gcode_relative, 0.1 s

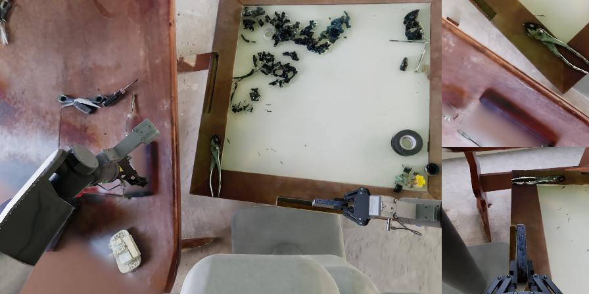R 186 -150 133, 16 83 -53, 98 -19 0, 12. L 306 374 197, 16 2 -99, -80 -59 -14, 70. Camera 156 -24 977, 23 19 -95, -4 -98 -21

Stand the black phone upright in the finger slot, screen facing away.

T1 G91 G1 X-0.1 Y0.0 Z-7.4 A0.0 B0.0 C0.0 S7.2
